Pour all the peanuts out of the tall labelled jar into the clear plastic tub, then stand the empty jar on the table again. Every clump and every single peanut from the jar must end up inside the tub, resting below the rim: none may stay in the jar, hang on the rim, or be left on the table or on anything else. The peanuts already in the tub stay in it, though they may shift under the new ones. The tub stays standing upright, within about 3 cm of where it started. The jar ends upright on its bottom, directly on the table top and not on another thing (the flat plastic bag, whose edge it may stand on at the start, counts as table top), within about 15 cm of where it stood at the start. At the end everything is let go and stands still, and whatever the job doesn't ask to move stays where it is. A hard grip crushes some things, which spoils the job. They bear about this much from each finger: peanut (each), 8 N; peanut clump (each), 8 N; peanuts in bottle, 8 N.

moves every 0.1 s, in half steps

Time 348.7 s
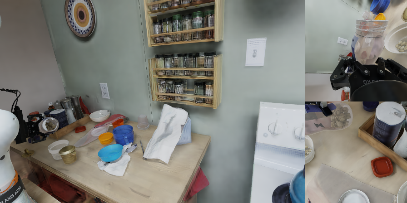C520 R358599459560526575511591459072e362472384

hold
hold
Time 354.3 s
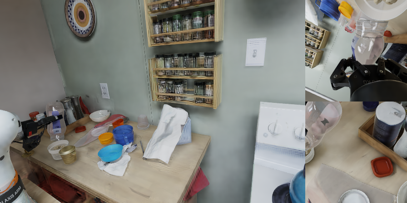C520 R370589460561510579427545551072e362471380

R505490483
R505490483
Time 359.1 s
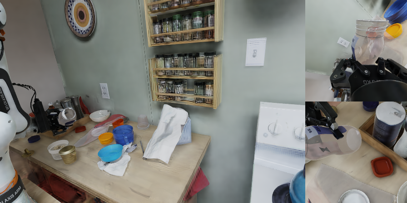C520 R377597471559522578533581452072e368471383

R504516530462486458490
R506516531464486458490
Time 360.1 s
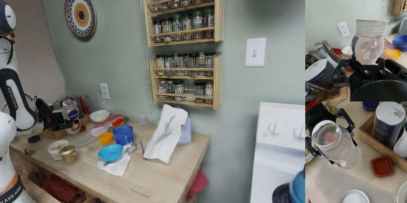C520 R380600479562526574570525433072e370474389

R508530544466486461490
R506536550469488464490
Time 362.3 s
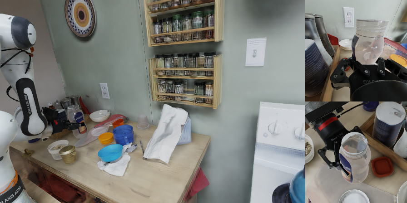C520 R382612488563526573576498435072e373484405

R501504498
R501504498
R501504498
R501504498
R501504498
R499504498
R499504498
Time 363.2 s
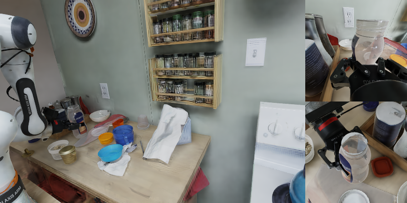C520 R382612488563526573576499435072e373485405

R499504498499500502516
R500498500500500500515
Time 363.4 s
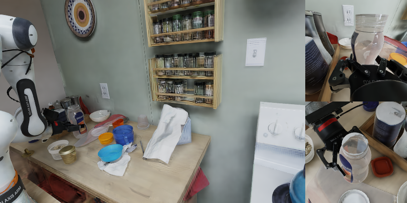C520 R382614487563527573576499435085e373485405

R501490504500500500505
R502484507
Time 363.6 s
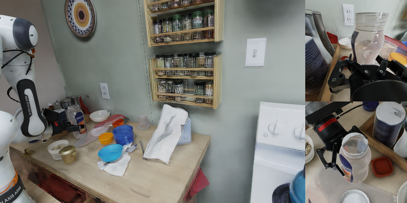C520 R382614488563527573576499435088e373485406

R503486505
R501488502
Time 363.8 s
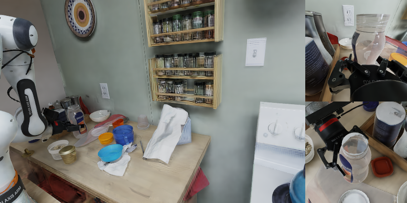C520 R382614488563527573576500435088e373485406

R502490499
R502490499
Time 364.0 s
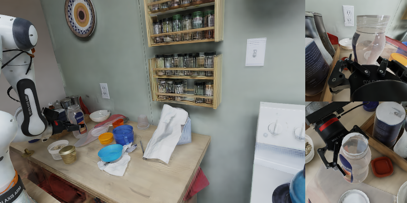C520 R382613488563527573576500435088e373485405

R503492497
R503494497
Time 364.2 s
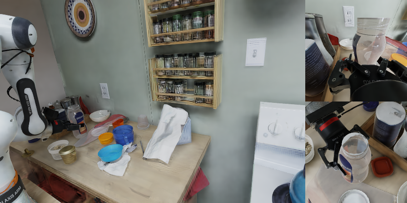C520 R382613489562527573576500435088e373485405

R485490473
R467484449
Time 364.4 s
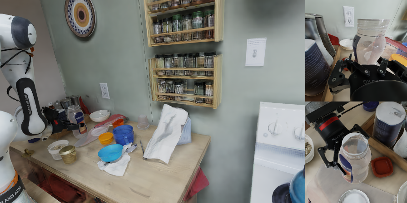C520 R381612488562527574576500436088e373484404

R448476428
R454474436
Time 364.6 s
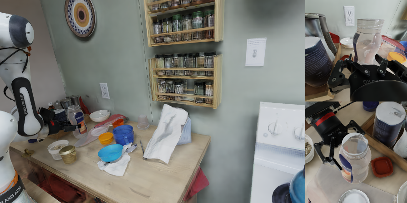C520 R377612484562529573577499436088e372483402

R451448425493508508500
R452426415486516519500
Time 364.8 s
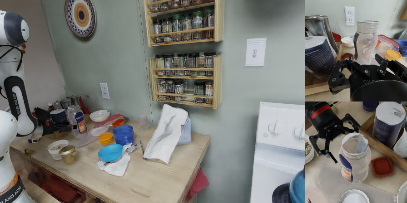C520 R374611479562532571575500434088e370480398

R450404402479522527500
R453382399476522531500
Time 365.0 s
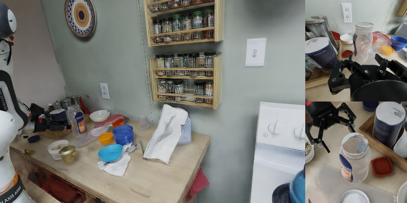C520 R368606473563543565571501430088e367474387

R462370395476522532500
R469368393476522532500
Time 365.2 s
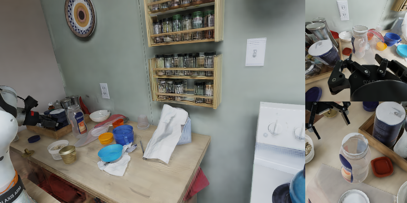C520 R365600468563551559568501427088e365469375

R473368394476522532500
R470370395478522533500
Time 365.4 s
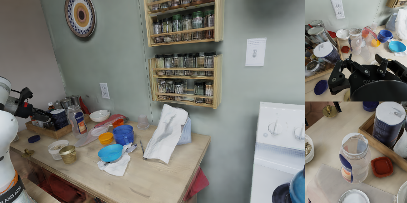C520 R362589459561563548561501421088e361466351

R467372401477522535500
R465376406475520536500
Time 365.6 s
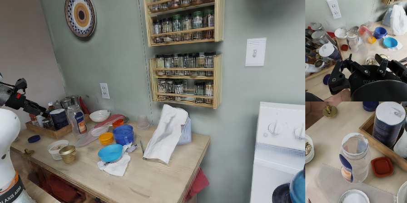C520 R358578454557571541557502418088e363467336

R479416429480514525500
R490458449483508514500
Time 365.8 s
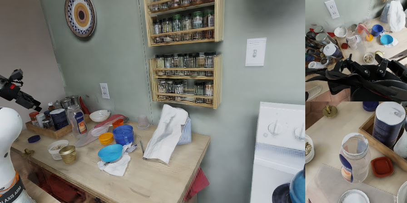C520 R357570450553576538555504416088e366469326

R498494466488506507500
R502516473487506502500
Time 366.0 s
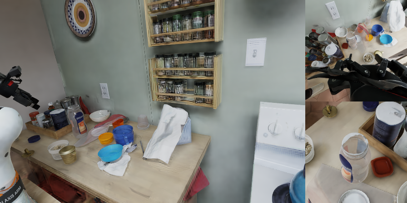C520 R356568449551577538555505416088e367470323

R503522476487506500500
R503520476487506500500
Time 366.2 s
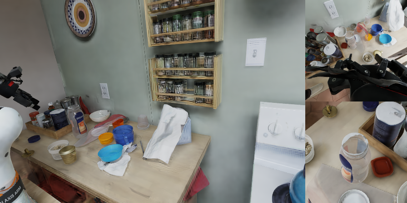C520 R357569448552577536554504416088e367470323

R499518481489504501500
R497512489494502500500
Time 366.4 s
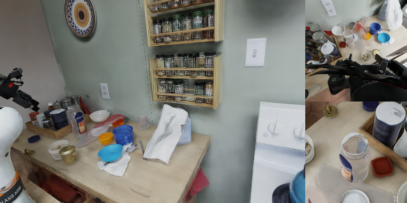C520 R357570446552578534553502415088e368470324

R497506497
hold
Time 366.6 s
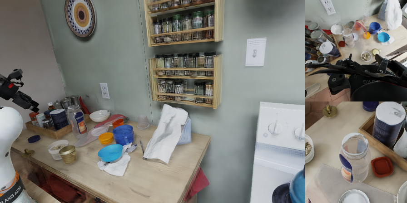C520 R357571445552579533553501415088e368470325

hold
R499496504
